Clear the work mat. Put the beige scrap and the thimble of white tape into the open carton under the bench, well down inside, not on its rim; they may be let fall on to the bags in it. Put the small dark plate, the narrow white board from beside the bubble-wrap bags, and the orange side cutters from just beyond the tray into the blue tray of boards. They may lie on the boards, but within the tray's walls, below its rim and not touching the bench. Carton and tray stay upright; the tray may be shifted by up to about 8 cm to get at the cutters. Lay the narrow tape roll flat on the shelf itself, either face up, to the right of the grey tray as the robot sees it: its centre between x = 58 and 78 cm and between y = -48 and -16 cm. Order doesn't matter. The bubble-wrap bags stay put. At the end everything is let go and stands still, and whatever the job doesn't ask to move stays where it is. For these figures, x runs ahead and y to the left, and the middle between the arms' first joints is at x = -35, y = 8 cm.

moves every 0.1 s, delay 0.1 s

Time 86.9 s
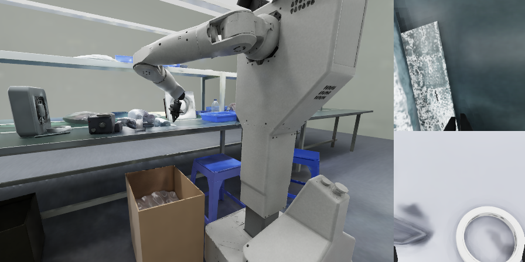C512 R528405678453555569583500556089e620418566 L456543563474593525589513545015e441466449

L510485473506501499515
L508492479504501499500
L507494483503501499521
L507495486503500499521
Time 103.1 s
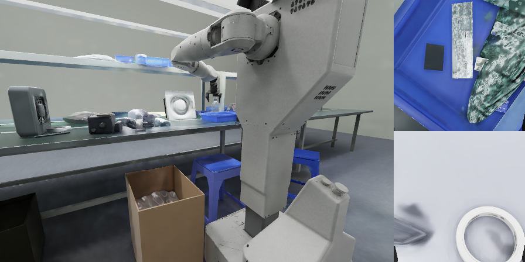C512 R528405678453555569583500556089e620418566 L539510615510590543595504470090e479452499

L501502499
L501502499
hold
hold
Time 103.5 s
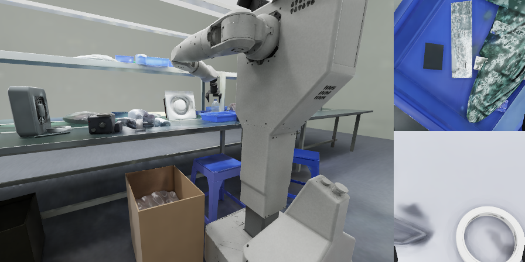C512 R528405678453555569583500556089e620418566 L539511615510590543595504470090e479452499

hold
hold
hold
hold
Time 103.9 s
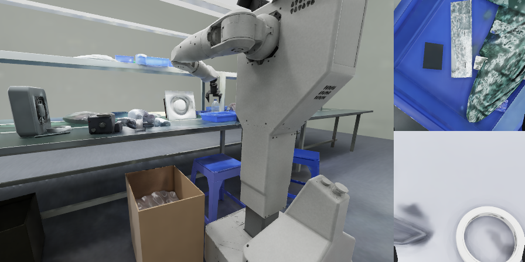C512 R528405678453555569583500556089e620418566 L539511615510590543595504470090e479452499

hold
hold
hold
hold
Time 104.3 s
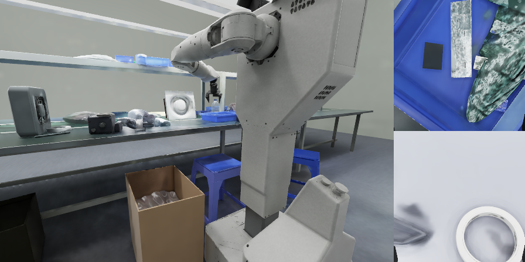C512 R528405678453555569583500556089e620418566 L539511615510590543595504470090e479452499

hold
hold
hold
hold
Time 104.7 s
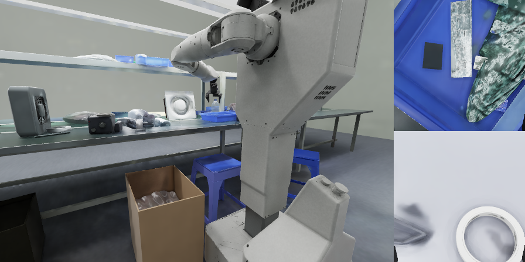C512 R528405678453555569583500556089e620418566 L539511615510590543595504470090e479452499

done
